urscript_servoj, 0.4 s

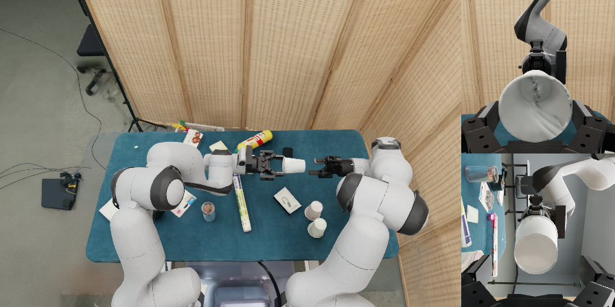R joints -20 35 -14 -106 69 65 78, 520 -288 250, 0 100 0, 0 0 100, 85. L joints 18 34 -40 -119 -93 117 105, 522 -157 249, 0 -100 0, -100 0 -1, 71. Camera -84 22 1249, 55 4 -83, 5 -100 -1
servoj([-0.3439, 0.6163, -0.2415, -1.8502, 1.2029, 1.1371, 1.3595]) # right
rq_move(0) # right
servoj([0.3214, 0.6014, -0.7037, -2.0691, -1.6152, 2.0363, 1.8357]) # left
rq_move(41) # left

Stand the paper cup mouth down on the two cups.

servoj([-0.3020, 0.5511, -0.1858, -1.9546, 1.2450, 1.2251, 1.3525]) # right
rq_move(93) # right
servoj([0.3205, 0.6014, -0.7034, -2.0687, -1.6152, 2.0363, 1.8336]) # left
rq_move(42) # left
